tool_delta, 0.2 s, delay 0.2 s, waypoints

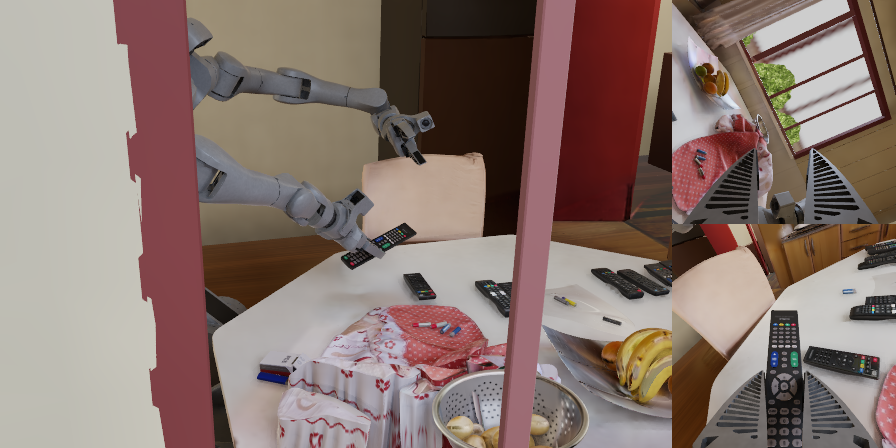R 95 713 1779, 49 58 65, 60 33 -73, 50. L 205 476 1859, 16 1 -99, -40 -91 -7, 67. Camera 834, 0 34 94, 100 0 0

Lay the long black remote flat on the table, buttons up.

R447480526478485478459 L500500500499501501502
